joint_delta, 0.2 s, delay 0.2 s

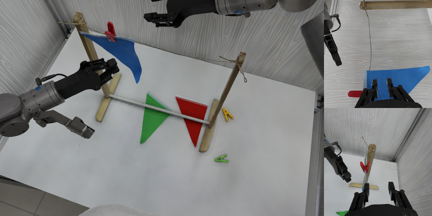R joints 97 15 -75 -63 56 25 56, 491 161 527, 1 89 -45, 97 11 23, 38. L joints -54 104 83 -124 15 -19 29, 408 237 397, 73 -68 2, -2 -6 -100, 19. Camera 134 23 897, 38 13 -92, 31 -95 0

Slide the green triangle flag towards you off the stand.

R522515486519464451539499 L510511509497496479494481
